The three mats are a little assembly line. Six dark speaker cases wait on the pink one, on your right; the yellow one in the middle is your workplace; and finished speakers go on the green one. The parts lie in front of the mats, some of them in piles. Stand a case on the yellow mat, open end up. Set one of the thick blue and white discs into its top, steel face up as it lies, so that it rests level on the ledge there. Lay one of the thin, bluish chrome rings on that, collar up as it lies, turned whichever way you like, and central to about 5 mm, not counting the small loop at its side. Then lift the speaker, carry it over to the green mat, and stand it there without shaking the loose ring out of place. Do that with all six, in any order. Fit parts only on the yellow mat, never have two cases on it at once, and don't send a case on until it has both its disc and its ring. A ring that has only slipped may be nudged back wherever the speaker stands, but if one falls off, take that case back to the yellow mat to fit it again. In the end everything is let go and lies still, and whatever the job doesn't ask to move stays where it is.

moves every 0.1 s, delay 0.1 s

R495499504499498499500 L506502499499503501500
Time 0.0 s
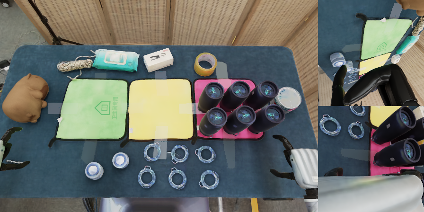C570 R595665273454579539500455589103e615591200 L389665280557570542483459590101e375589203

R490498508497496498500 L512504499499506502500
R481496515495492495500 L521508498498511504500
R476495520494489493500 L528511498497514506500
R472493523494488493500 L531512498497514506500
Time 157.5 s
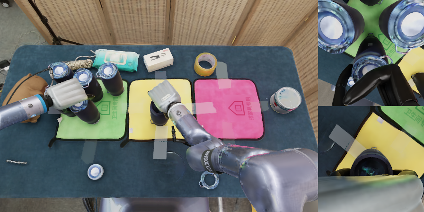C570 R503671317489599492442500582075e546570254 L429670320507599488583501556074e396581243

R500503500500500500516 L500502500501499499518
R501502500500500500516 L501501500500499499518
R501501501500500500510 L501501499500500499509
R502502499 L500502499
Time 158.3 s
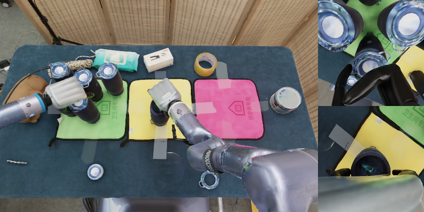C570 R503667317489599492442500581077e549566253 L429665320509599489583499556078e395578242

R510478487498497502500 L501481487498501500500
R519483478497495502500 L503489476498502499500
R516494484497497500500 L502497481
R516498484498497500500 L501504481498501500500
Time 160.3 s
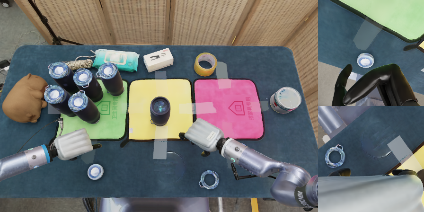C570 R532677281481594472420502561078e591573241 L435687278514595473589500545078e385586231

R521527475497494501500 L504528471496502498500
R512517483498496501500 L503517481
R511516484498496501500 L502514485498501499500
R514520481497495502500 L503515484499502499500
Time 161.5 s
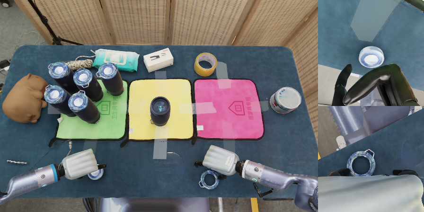C570 R548698261482590461411502545079e596593238 L437702263516593466591500542078e385597229

R506510490498498500500
R505508491
R504506493
R504506494499499501500
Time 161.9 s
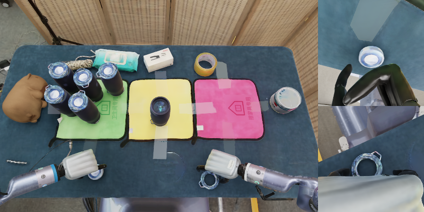C570 R551701258482589458410502543079e596598237 L437702263516593466591500541078e385597229

R504506494
R504507493
R504506493498499500500
R503505495
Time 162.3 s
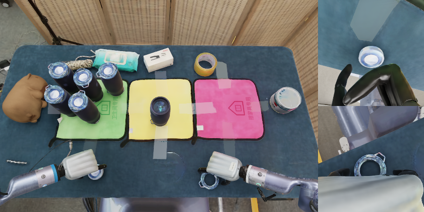C570 R552703256482589457409501541079e597600237 L437702263516593466591500541078e385597229

R501503497
R500502497
R501502498
R501502498
hold
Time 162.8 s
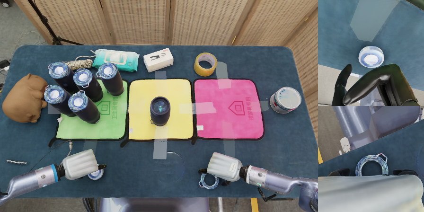C570 R552704255482588457409501541079e596601236 L437702263516593466591500541078e385597229

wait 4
R499505499 L501506500
R497510497 L501512500
R497511498 L501513499
R499509500 L500512499
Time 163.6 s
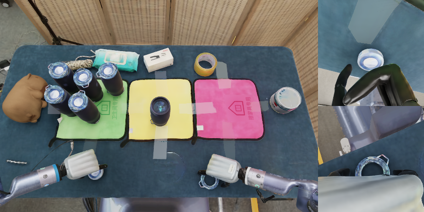C570 R552706254482588456409502541079e596603236 L438705263515593466591500541078e385600229

R500506502 L500508499500500500486
R499504501 L500505499500500500486
R499502501 L500502499500500500477
L499501499500500500483
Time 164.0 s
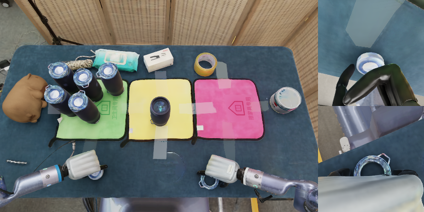C570 R552709254483588457409502541079e596606236 L438708263515593466591500541062e386603229

R500501502 L500501499500500500488
R499501501 L500501499499500500488
R499501501 L500493499499500500488
R499501501 L500485499
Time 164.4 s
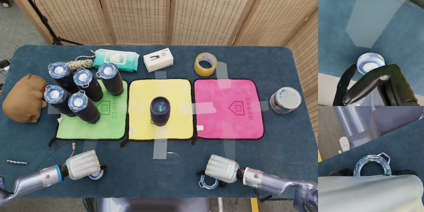C570 R552710254482588457409502541079e595607235 L438707263515593466591500541058e386602229

L506477507
L512473514
L519472519
L520475520
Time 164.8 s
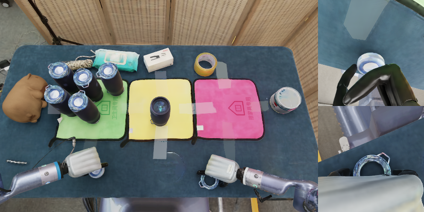C570 R552710254482588457409501541079e595607235 L441699265515593465591500541058e386594231

L522476521
L513485513
L513485513
L517482516
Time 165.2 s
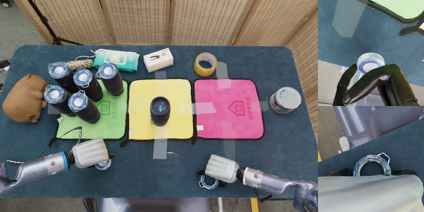C570 R552710254482588457409501541079e595607235 L448691271515593465591500541058e388588235

L524475522
L515484514
L514484514
L518481517
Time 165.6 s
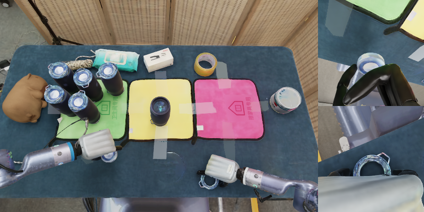C570 R552710254482588457409501541079e595607235 L456684278515592465591501541058e391582239

L524476522
L516484514
L515485514
L519482517
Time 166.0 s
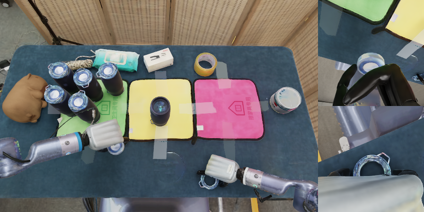C570 R552710254482588457409501541079e595607235 L463677283515593465591500541058e395578242

L524477522
L515484515
L515485515
L519483519
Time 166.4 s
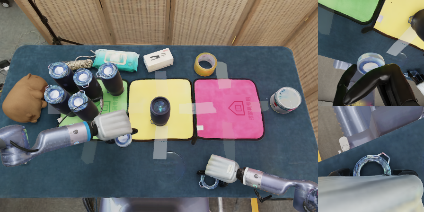C570 R552710254482588457409501541079e595607235 L470671289515592465591500541058e400574246

L525478523
L515486515
L516488515
L520486519
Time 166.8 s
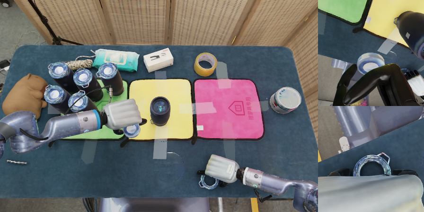C570 R552710254482588457409501541079e595607235 L478664296515592465591500541058e407570249

L527482523
L517489515
L518494515
L523497519
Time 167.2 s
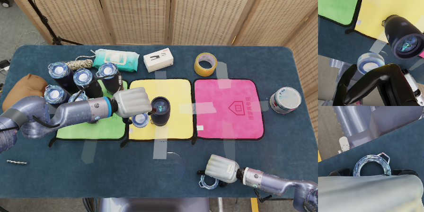C570 R552710254482588457409501541079e595607235 L486660304515592465591501542058e416568253

L528494522
L519496514
L515501511
L514504511
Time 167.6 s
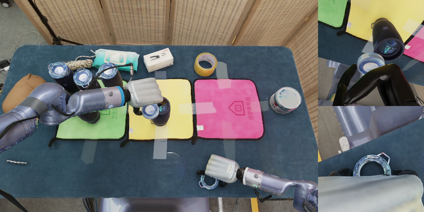C570 R552710254482588457409501541079e595607235 L494658310515593466591500541058e424570256

L514504510
L512503508
L510502507
L507501505
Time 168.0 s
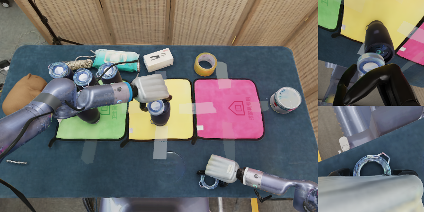C570 R552710254482588457409501541079e595607235 L499660314515593466591500541058e429573258

L506501504
L506502504
L506501504
L506501504
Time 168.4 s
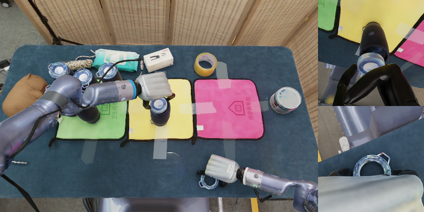C570 R552710254482588457409501541079e595607235 L501660316515593466591500541058e432575259

L505501503
L503501501
hold
hold
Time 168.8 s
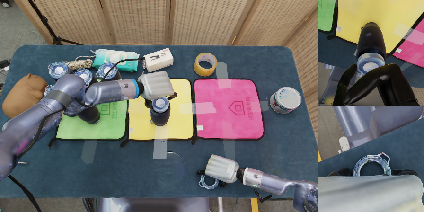C570 R552710254482588457409501541079e595607235 L502661317515593466591500541058e434576259

hold
R499500500 L501503501
R499499500 L500507502
R500499501500500500489 L500509501
R500499501500499500489 L499508500
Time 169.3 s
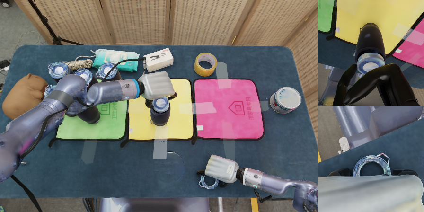C570 R552710254482588457409502541079e595607235 L503662318515593466591500541058e434578259

R500500501500499500494 L499506500
R500501501 L500504500
R499501501500500500494 L500503500
R499501500500500500495 L501502500
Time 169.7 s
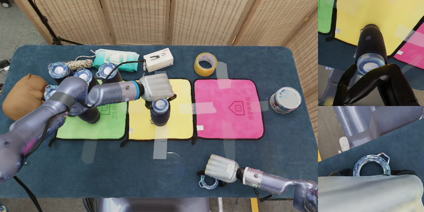C570 R552710254482588456408501540069e595607235 L502665317515593466591500541058e435579259

R500501500500500500493 L500501501500499500526
R500501501500500500493 L500500501500499500526
R500501500500500500494 L501499500500500499513
R500501500500500500504 L501499501500500499505
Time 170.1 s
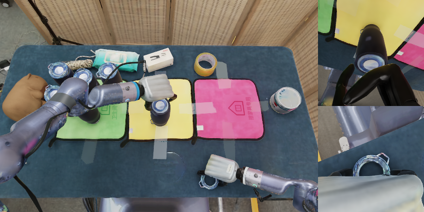C570 R552710254482588456408501540068e595607236 L502666317515593466591501541069e434580259

R500495500 L500493501501500500500
R500488500 L499487500
R498480507500504500500 L491484498502500501500
R496476514500508500500 L481487496504501501500
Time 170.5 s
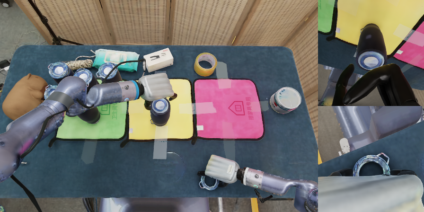C570 R551706254481588456409502542068e596602236 L501662317514593467591501540070e432576258

R492475523501510500500 L471491493504501501509
R489476528501510500500 L465494492503500501509
R490480525501509500500 L470495493503500501506
R490481525501509500500 L470495493503500501512
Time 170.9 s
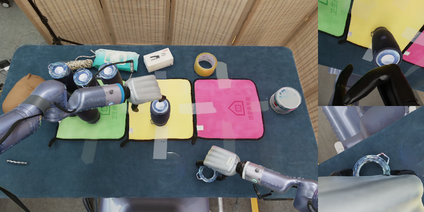C570 R548698262476588459415501553068e597594238 L491660314511595472592500539075e423571256

R489479526500510500500 L468495492504501501512
R488478528501510500500 L467496492504500501507
R489479528501510500500 L472497493503500501506
R488479528500511500500 L476497494502500501506
